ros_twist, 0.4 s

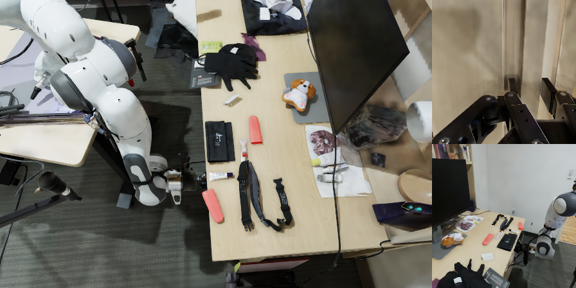R 613 -252 -116, 97 21 -10, 9 2 100, 31. Camera 638 -613 919, -8 44 -89, 98 18 0

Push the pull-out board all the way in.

twist: {linear: {x: 0.002, y: 0.000, z: -0.001}, angular: {x: 0.00, y: 0.01, z: 0.00}}
gripper: {position: 0.000}
